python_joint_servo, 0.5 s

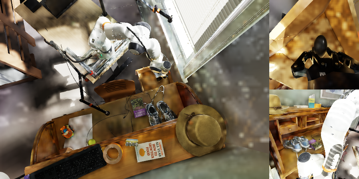R joints 25 56 -1 -112 -7 167 97, 507 218 63, 0 -4 -100, 92 38 -1, 58. Camera 615 -272 1642, -13 13 -98, 72 69 0
arm.servo_j([0.430, 0.981, -0.022, -1.960, -0.114, 2.918, 1.685])
arm.gripper.move(0.058)

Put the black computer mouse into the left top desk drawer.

arm.servo_j([0.439, 1.098, -0.034, -1.862, -0.112, 2.943, 1.696])
arm.gripper.move(0.077)
